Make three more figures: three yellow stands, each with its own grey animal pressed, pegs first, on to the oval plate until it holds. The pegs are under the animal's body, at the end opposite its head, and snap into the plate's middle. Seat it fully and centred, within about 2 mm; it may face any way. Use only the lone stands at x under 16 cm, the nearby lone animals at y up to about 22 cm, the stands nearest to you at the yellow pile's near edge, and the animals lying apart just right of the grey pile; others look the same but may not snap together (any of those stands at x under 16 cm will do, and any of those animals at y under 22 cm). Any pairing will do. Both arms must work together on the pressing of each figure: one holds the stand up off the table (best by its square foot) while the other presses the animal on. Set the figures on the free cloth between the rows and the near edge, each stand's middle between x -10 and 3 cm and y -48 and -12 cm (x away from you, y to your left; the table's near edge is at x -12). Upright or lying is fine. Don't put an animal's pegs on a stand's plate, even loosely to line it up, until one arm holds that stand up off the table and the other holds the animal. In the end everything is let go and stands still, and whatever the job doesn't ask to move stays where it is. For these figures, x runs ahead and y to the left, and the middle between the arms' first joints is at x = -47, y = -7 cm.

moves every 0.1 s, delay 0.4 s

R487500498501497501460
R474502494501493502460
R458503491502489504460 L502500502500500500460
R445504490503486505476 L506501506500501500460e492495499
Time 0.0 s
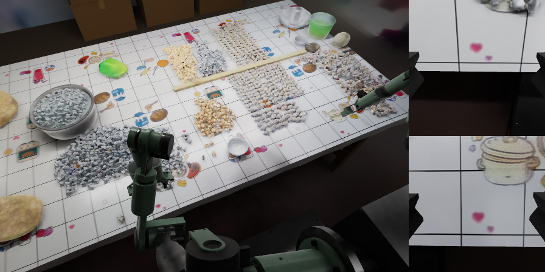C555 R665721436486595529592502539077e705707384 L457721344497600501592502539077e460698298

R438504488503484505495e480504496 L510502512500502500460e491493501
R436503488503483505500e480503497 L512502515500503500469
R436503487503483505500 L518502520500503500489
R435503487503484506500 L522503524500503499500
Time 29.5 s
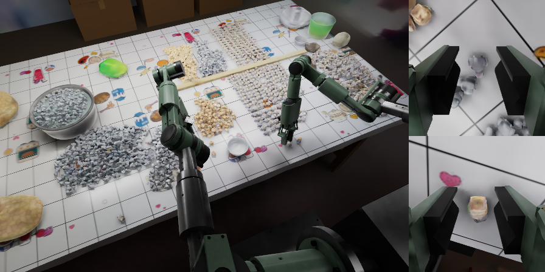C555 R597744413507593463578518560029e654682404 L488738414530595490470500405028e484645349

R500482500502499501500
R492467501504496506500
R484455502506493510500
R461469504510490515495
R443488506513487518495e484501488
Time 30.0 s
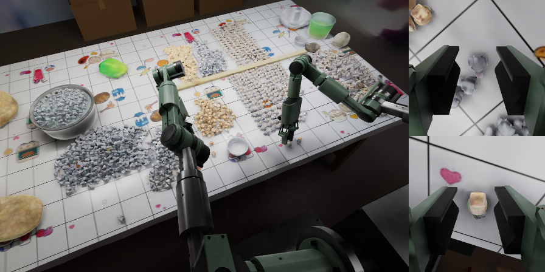C555 R597741412507593464577518561029e654682404 L488738414530595490470500405028e484645349

R436496505513486519495e482504483
R435499504512487519500
R435500504512487519500
R435500504513487520500
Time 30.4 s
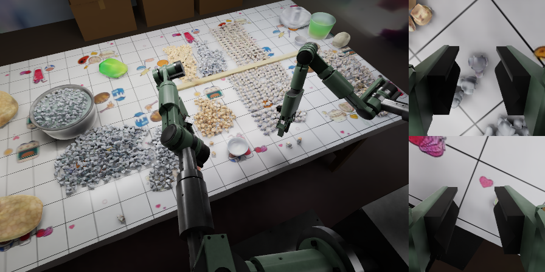C555 R582729414491597478563523575024e652680403 L488738414530595490470500405028e484645349

R436500505513487519500
R436501505512487519500
R436501505512487519500e490508481
R436501504512487519500e488507481
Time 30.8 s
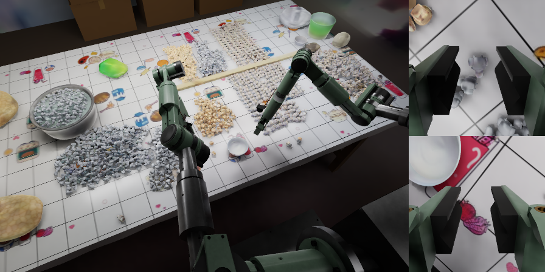C555 R554728417466594492539522589024e647683398 L488738414530595490470500405028e484645349

R437501503512488519500
R438501504512488518500
R458514503507492512500
R477524501503496507500
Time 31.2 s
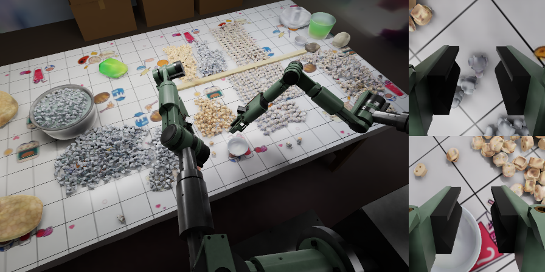C555 R527728420442581500515510598024e643685392 L488738414530595490470500405028e484645349

R490521500501498503500
R497514499
R500507499
hold
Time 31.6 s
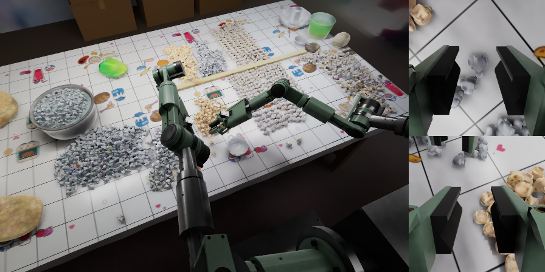C555 R509733422428570501501500600024e639685388 L488738414530595490470500405028e484645349

hold
hold
R499504498500500500484 L500504500500500500478
R499507496500500501484 L500508500500501500478
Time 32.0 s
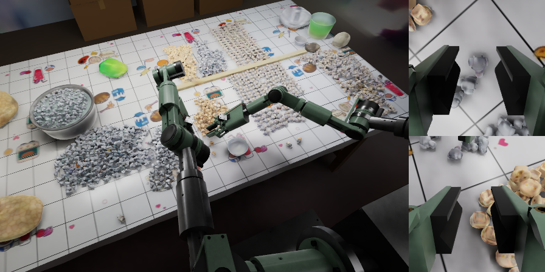C555 R508738422427568500500499600024e638686386 L488738414530595490470500405028e484645349

R500510496500500501491 L501510499500501500485
R501512498500500500507 L501511499
R500509499500500500506 L500510500500501500506
R500506499500500500505 L500510500500501500506
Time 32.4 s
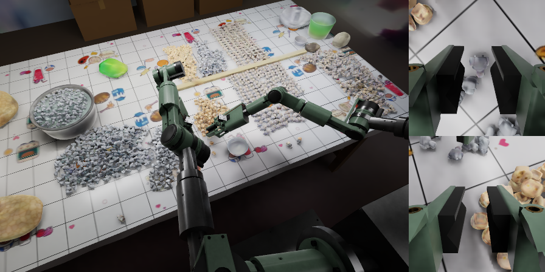C555 R507739421427568500500499600000e639686386 L488739415529595491469500405002e484645349

R498503495 L501506499500501500506
R496501491 L502502498499501500506
R494500488 L505500498499500500506
R494500488 L507500498500500500506
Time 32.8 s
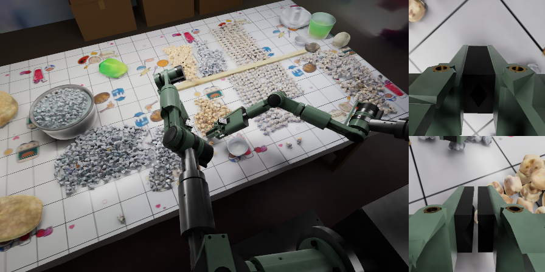C555 R507742420426568501500499600003e639687384 L488743414529595491469501405000e485647349

R495500488 L507500499500500500506
R496501489 L507499499500500500506e479523487
R497496494 L504493498501500500506e473525484
R499490498 L498490496501500501506e476514488
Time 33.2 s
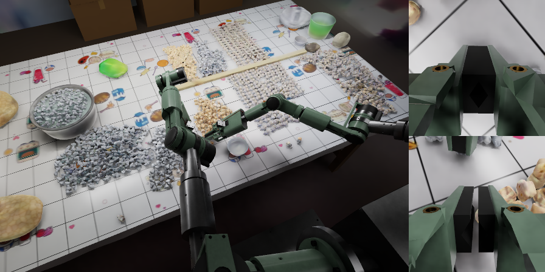C555 R505743416426567501500499600004e638688383 L490744414529595490468500405000e484649349

R500487504500500500520 L495493497503500512531
R499486508500500500520 L492496501507500522531
R499496507500500500515 L491502499508501523523
R500506503 L492504498506500520506
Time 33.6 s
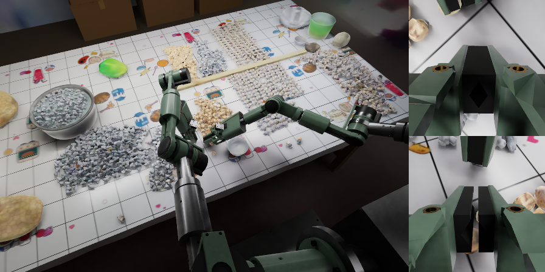C555 R504741413426568500500499600004e637688382 L492741413529595491468501405000e478656344

R500506501 L495502499503501511500
R500502500
hold
hold
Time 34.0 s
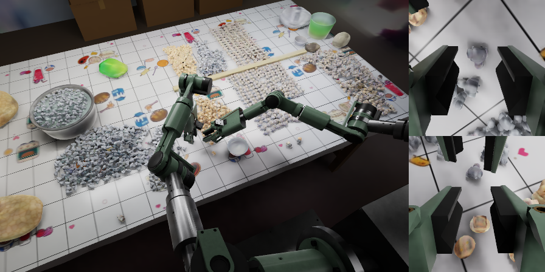C555 R504739415426568500500499600023e636686383 L489740414498600501469500405030e473663339

hold
R500502501 L500505501501499501500
R500505501 L500509502
R500507501 L499512502
R500508501500499500500 L499513502500499501500
R501507501 L499512502
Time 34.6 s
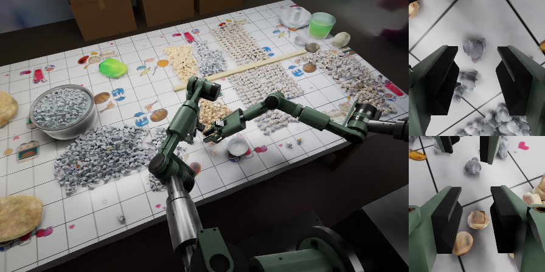C555 R504740416427568500500499600023e637686383 L489741414495600502468500405030e474665338

R501506500 L499510502
R500503500 L499505501
hold
hold
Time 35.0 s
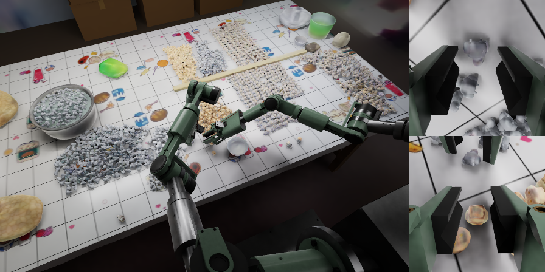C555 R504744416427568500499499600023e636686383 L489746415494600503469501405030e475666338

hold
hold
R500500500500499500478 L500500500500499500470
R500500500500499500478 L500500500500499500470
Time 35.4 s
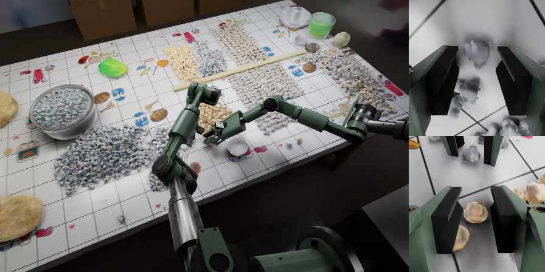C555 R504744416427568500499499600023e636686382 L488747415494600503469501405030e475667338

R500500500500500500487 L500500501500500500480
R500500500500500500489 L500500500500500500481
R500500500500500500489 L500500500500499500481
R500500500500500500489 L500500500500500500481
hold
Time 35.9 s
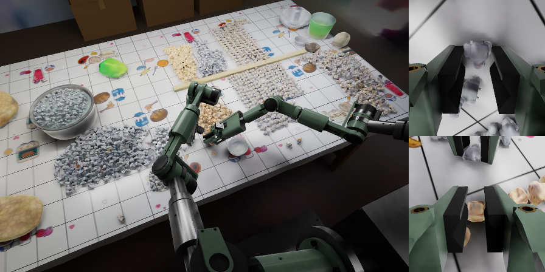C555 R504744416427568499498499600012e636686382 L488747415494600503469501405020e476667338

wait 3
R500494500 L500493499
R500489500 L500484500500499499490
R501477499500501502490 L503468498500497494490
R502467499500501503490 L506455497501495491490
R512463492499503508490 L517470488503490480490
R521462486498506512490 L529489480504485470490
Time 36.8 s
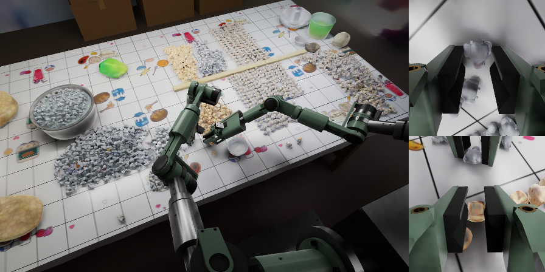C555 R504742415426568499498500600013e637687382 L488745415494600502470500405020e474666338

R531470479497507516490 L531505473503483468490
R534474475497508518490 L534511474503484468490
R534480475497508517490e553538465 L535511474503484467490
R530479477497507516490e548529469 L536506474503484467490
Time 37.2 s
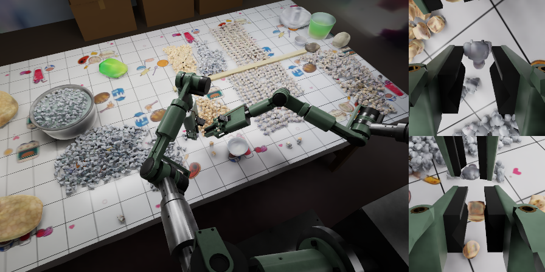C555 R506727413420560501502501600013e644693381 L495732412516598506482509402020e466668333

R521490483497506514490 L529493483502487475490
R512500486497506513490 L522481491501491483490
R504505493498504508490 L515481498501496491490
R499508497499502504490 L508488500501498496490
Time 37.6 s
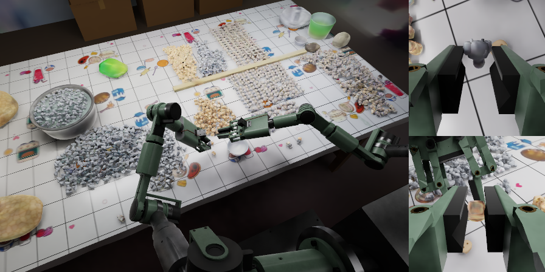C555 R521714403407536510514507599013e665710366 L511735400562576522516515402020e458688311

R498504500e505500506 L504494500e505504499
R499502500e504500507
hold
hold
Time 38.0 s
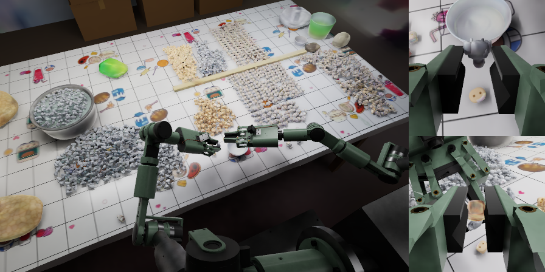C555 R523715399404524515518511598013e674716358 L518728398571565528527513404020e459696301

hold
hold
L503494501500500497490
L507488501501501494490
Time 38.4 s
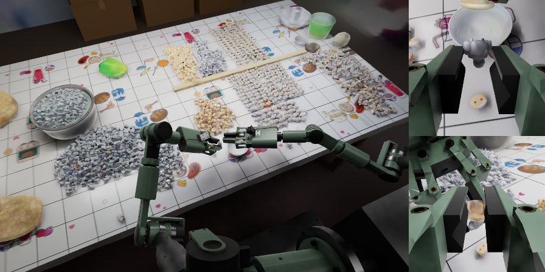C555 R523716399404524515518511598013e675716359 L519728398571564529527513405020e460697301

L508488500501501496490
L508489499
L506492499
L504494500
L502497500
L501498500
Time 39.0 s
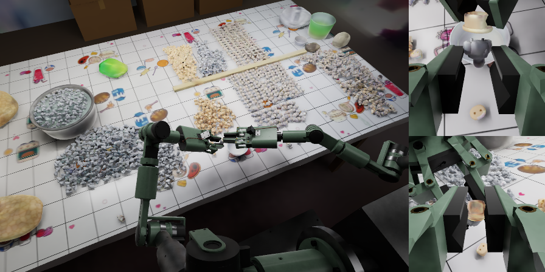C555 R523716399404524515518512598013e675716359 L521723398575560529528512405020e461697301

hold
hold
hold
hold
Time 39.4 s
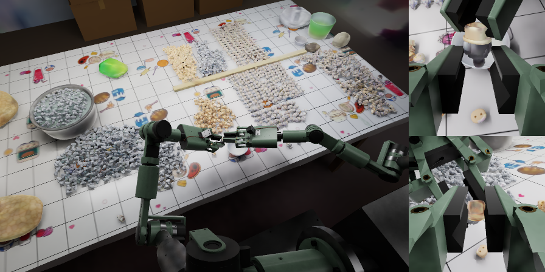C555 R523715399404523515518512598013e675716359 L521722399574561529528512405020e461697301

L501499500
L502498500
L500500499
L498503499
L498504500500500500515
Re504499507 L498504500500500500515
Re504499508 L499503500500500500514
L498503500500500500506
R504492500 L496506500
R508486499 L493510500
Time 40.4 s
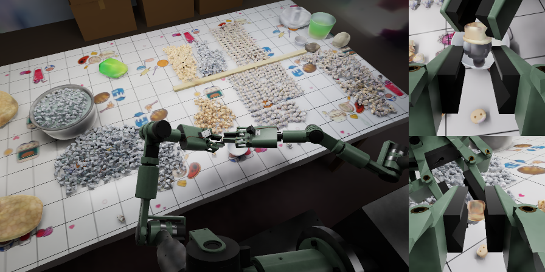C555 R523716399404524515518512598013e675715359 L521722398575560529527512405028e461697301

R525489501494500491490 L489517500
R540493503489501482490 L485523500
R549503508486501474490 L487520499
R551514508483501469490e478479550 L491514499
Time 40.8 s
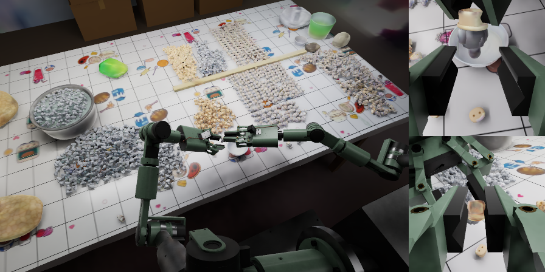C555 R524713399404523515518511598013e675715361 L521724398575560529527512404032e461697301

R552515510482501467490e473470559 L495507500
R552515510482501467490 L498502501
R551515510482501467490
R551516510482501467490
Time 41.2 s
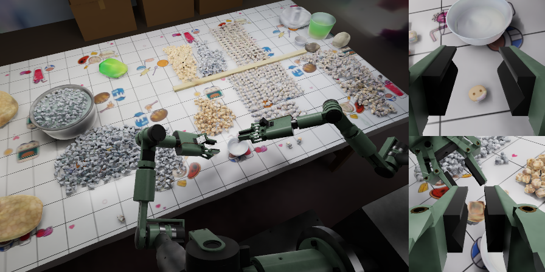C555 R542714399416553508524524594013e670712365 L516732398575560529527512404032e461698299

R551517512482502467490
R552518512482502467490
R539528510487502475490
R527538508491502482490
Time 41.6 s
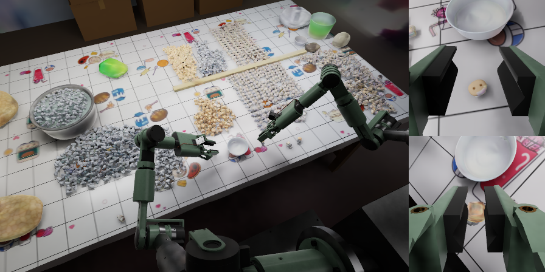C555 R567723402457589484541535584013e658697388 L516733398575560529527512404032e460698299

R515536506496502490490
R505528505500502497490
R501519505
R502513504e499504495
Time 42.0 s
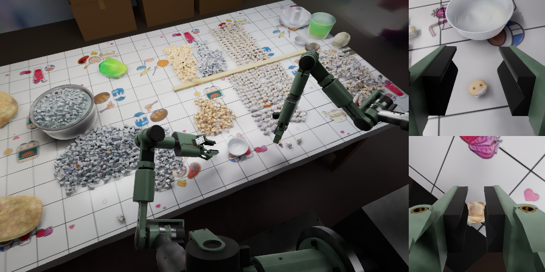C555 R582732404488593465554536576013e651686397 L515733398575560529527512404032e460698299

R502506505501501499519e498501496
R501502504501501499519
R501501505502501499517
R501501505502501499505
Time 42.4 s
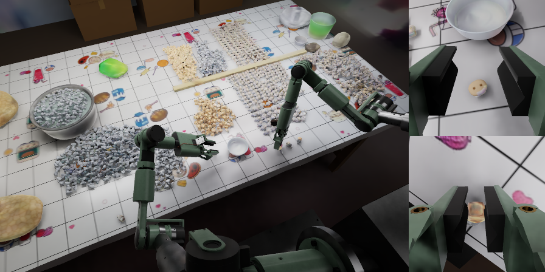C555 R584743405492592462556535575013e652688396 L515733398575560529527512404032e460698299

R501501505
R501501504
R501500503
R501500502
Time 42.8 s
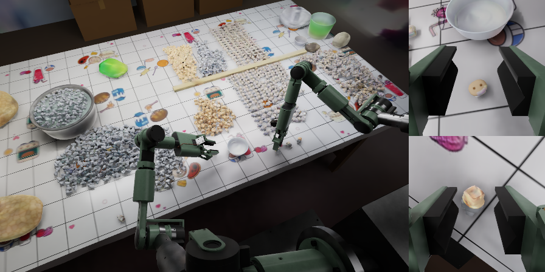C555 R584743405492592462556535575030e651688395 L515733398575560529527512404032e460698299

hold
hold
hold
R500492500
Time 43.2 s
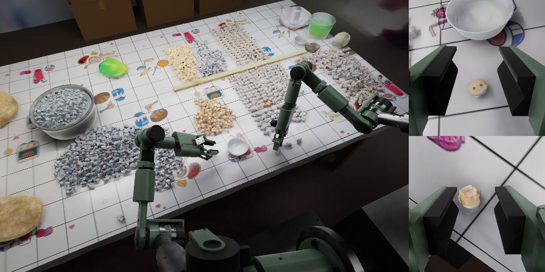C555 R585744405493593463556535575030e651688395 L515733398575560529527512404032e460698299

R500485500
R500473500
R500464501
R499470501
R499479500
R500489500
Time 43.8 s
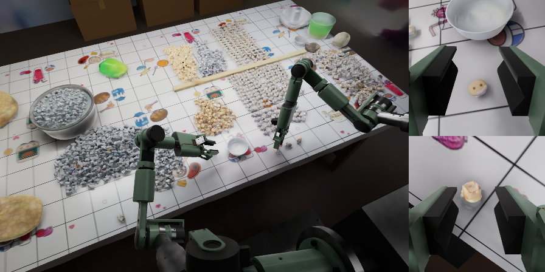C555 R585739405493593463557534575030e651687396 L515733398575560529527512404032e460698299

R500497500
hold
hold
hold
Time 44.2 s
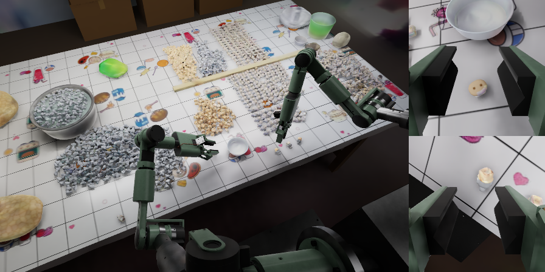C555 R585728405493593464557534575030e649683398 L515733398575560529527512404032e460698299

hold
hold
hold
hold
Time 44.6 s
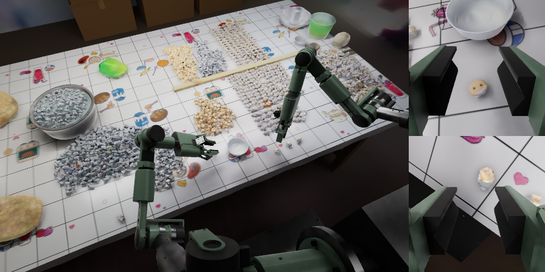C555 R585728405493593464557534575030e648683398 L515733398575560529527512404032e460698299

hold
hold
hold
hold
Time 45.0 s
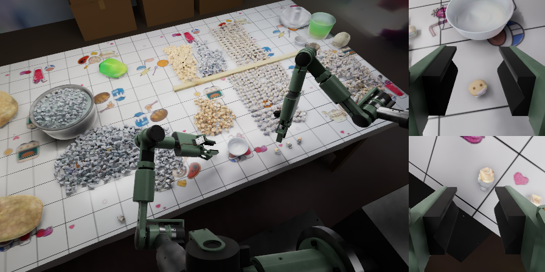C555 R585728405493593464557534575030e648683398 L515733398575560529527512404032e460698299

hold
hold
hold
hold
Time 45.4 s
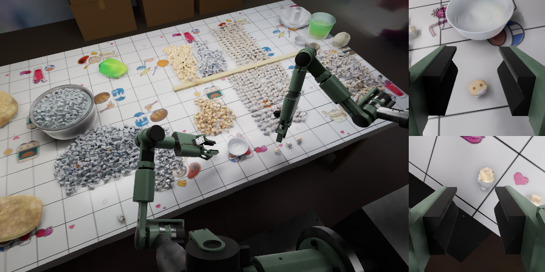C555 R585728405493593464557534575030e648683398 L515733398575560529527512404032e460698299

done
